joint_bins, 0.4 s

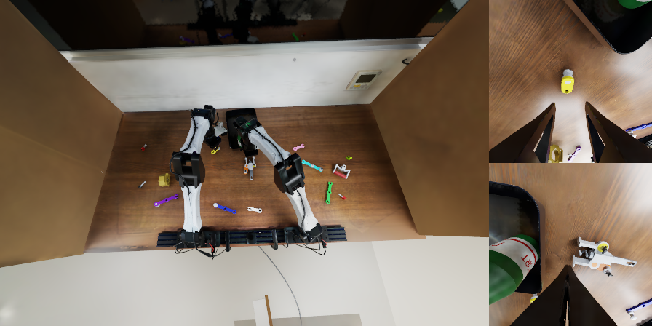R joints 31 141 127 -76 0 108, 417 -3 69, 0 0 -100, -97 -25 0, 0. L joints -7 142 130 -82 1 37, 461 189 73, -7 0 -100, -70 -71 5, 43. Camera 28 26 910, 37 0 -93, -4 -100 -1

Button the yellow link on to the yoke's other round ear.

128 128 128 128 128 128 0 125 145 158 114 127 135 116
